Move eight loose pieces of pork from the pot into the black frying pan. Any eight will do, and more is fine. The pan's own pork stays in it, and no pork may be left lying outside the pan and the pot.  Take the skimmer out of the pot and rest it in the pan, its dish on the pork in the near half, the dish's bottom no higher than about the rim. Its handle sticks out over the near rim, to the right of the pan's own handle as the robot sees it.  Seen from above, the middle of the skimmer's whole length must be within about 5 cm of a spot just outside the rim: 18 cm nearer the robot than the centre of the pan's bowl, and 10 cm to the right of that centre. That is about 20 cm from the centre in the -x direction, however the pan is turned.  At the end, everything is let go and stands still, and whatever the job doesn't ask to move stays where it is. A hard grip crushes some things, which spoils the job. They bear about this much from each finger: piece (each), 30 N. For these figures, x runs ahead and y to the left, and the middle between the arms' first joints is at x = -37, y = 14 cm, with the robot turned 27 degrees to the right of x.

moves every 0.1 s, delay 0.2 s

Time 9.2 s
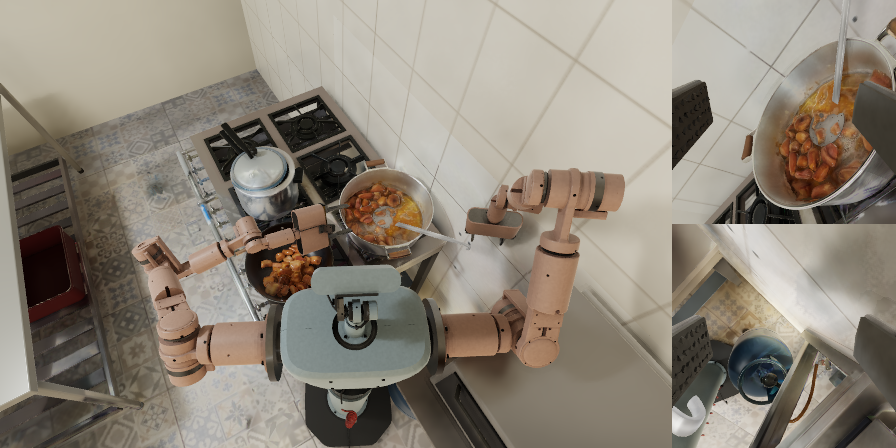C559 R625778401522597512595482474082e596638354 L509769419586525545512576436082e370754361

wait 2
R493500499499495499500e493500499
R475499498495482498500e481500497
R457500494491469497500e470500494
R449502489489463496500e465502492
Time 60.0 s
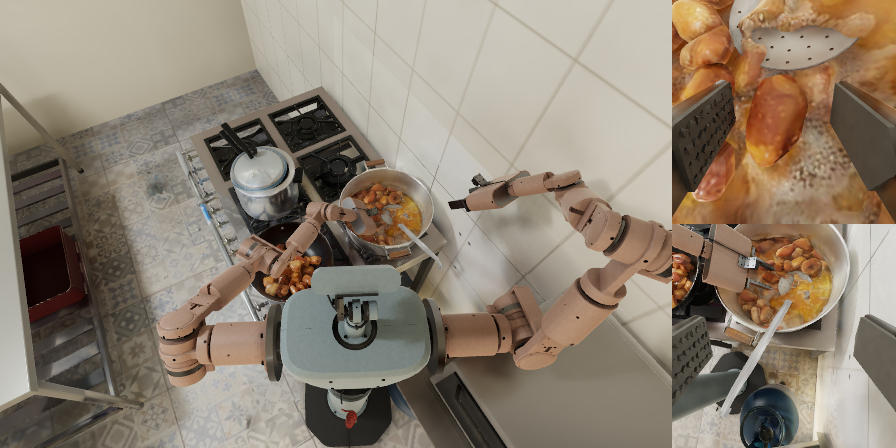C559 R593732413461582541581510558082e608625323 L539828453552576539543516411055e452752367

L500504501499496498500
L500507500
L500504500e499495503
Le499494504
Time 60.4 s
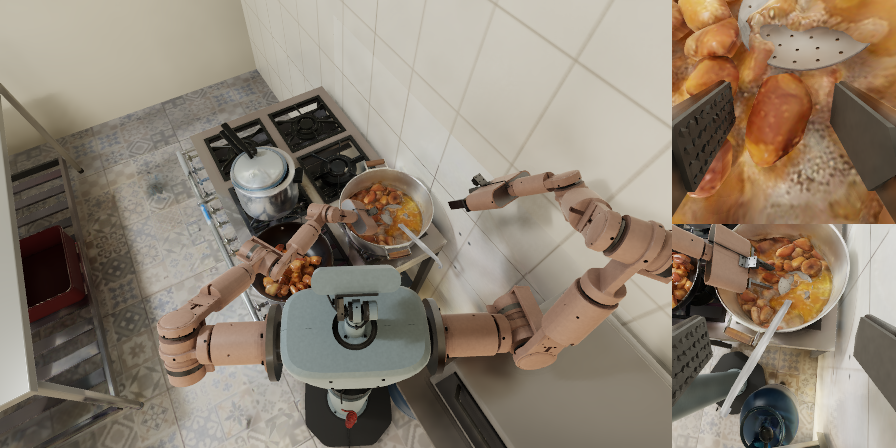C559 R593732413461582541581510558082e608625323 L538829453551576541550514414055e452753366

hold
hold
hold
hold
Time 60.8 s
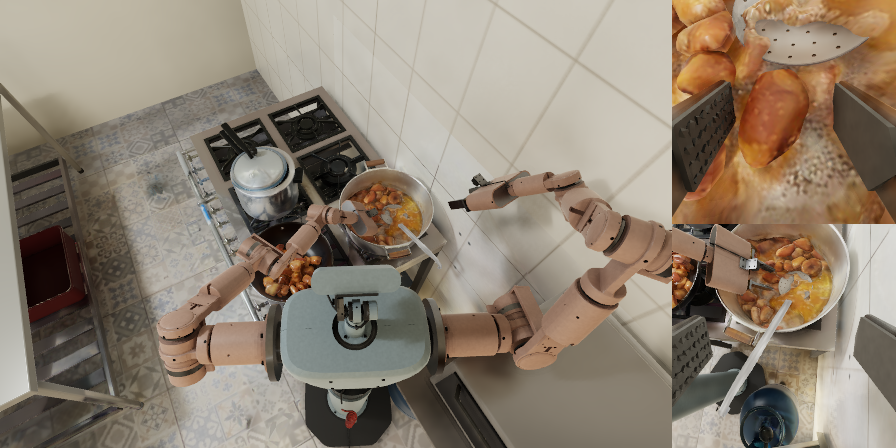C559 R593732413461582541581510558082e608625323 L539830453551576541549513414055e451752366

L500500500499500500495
L500500500499500500495
L500500500500500500492
L500501499500500500492
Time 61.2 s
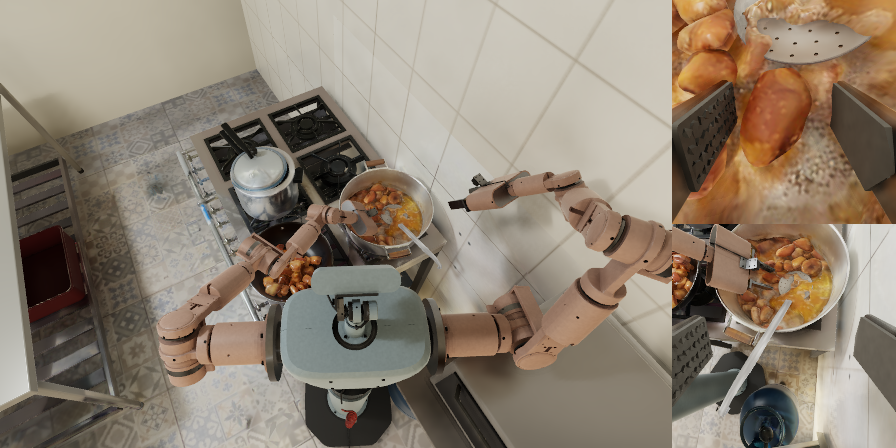C559 R593732413461582541581510558082e608625323 L538830453551576541549513414052e452752367

L500500499500500500492
L500500500500500500492
L500500500500500500492
L500500500500500500492
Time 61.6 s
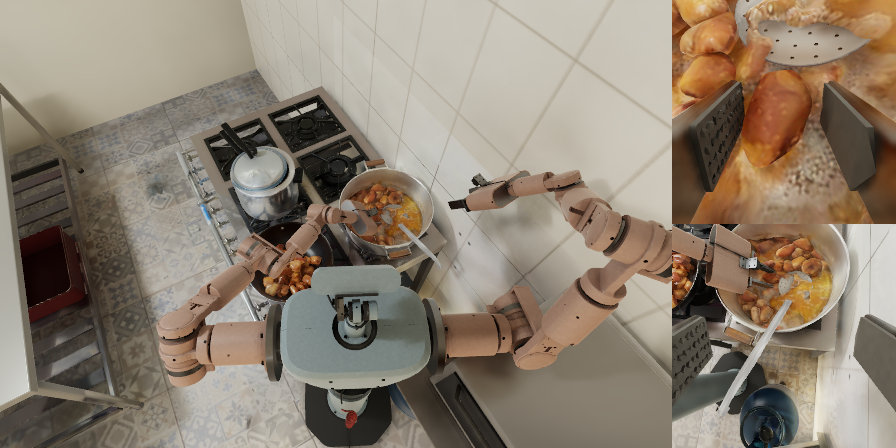C559 R593732413461582541581510558082e608625323 L539829453551576541550513414042e451752367

L500500500500500500492
L500499500500500500492
L500500500500500500492
L500500500500500500492
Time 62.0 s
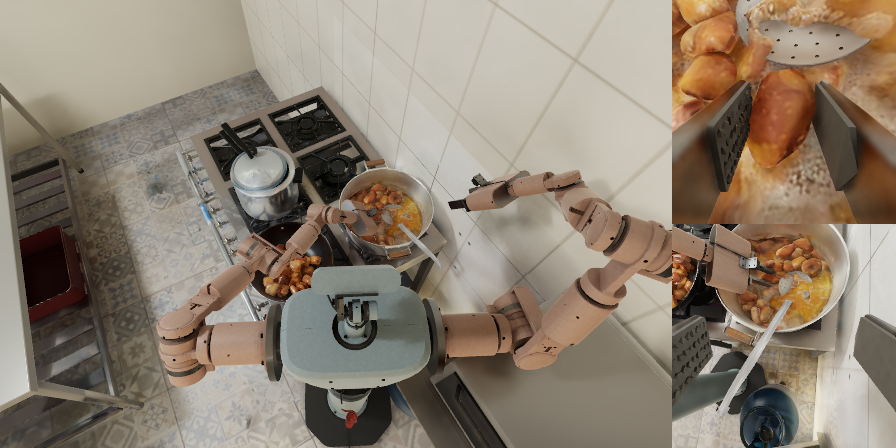C559 R593732413461582541581510558082e608625323 L539829453551576541550513414032e451752367

L500500500500500500492
L500500500500500500492
L500500500500500500495
L500500500500500500495
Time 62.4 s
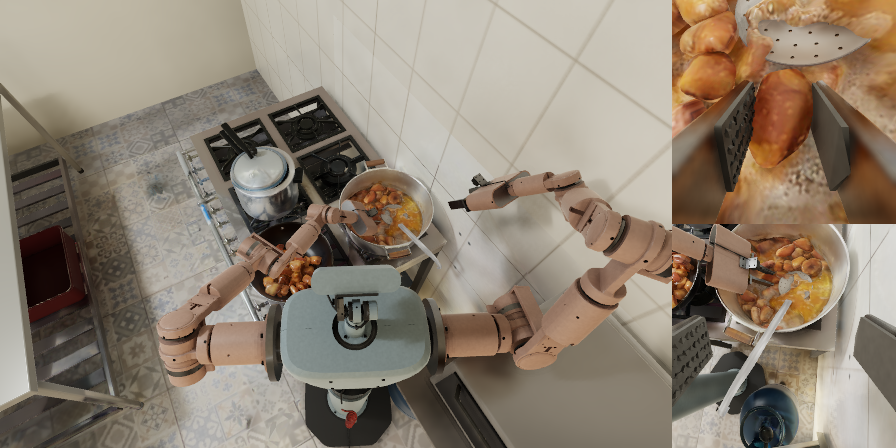C559 R593732413461582541581510558082e608625323 L539829453551576541550513414030e451752367

L500500500500500500506
hold
hold
hold
